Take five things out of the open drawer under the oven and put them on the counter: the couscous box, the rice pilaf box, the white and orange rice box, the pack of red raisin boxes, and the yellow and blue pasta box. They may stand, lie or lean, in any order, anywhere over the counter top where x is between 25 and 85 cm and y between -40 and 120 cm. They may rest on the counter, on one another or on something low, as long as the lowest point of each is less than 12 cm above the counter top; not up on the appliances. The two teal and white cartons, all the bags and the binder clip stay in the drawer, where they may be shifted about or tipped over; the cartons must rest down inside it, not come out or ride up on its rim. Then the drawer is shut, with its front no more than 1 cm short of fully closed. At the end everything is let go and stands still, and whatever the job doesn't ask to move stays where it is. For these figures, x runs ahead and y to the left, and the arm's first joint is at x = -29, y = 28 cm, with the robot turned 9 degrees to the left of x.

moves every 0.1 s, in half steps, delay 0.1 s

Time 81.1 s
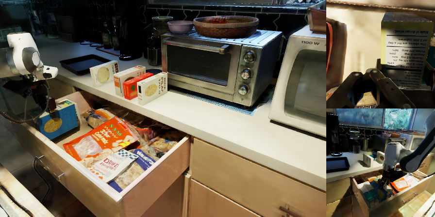C529 R370618456502600504418499557058e383476366

R504372493504500493490
R502414492504500495490
R500450492
R498470493
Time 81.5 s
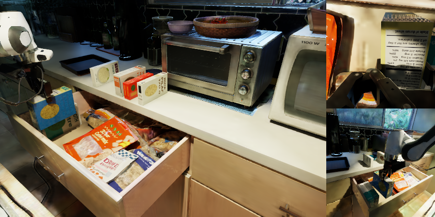C529 R371603456504600504417501556058e379471355

R497474495
R497474497
R497474497
R499476496
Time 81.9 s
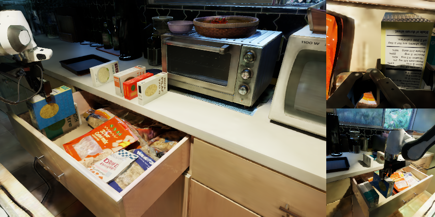C529 R371602456504600504417501556058e378471354

R499484496
R502492494
R502500494
R501506496
